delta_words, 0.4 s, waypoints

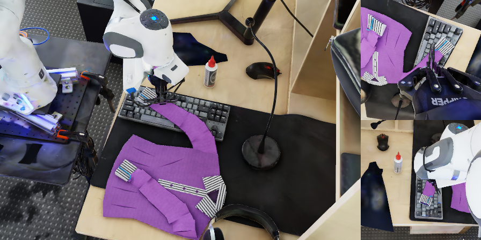R -52 1014 711, 2 100 1, -7 -1 100, 18. Camera 1120, 0 85 53, 100 -1 0

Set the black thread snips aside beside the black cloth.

R right 21 down 14 away 163 ccw 25 tipright 2 close 1
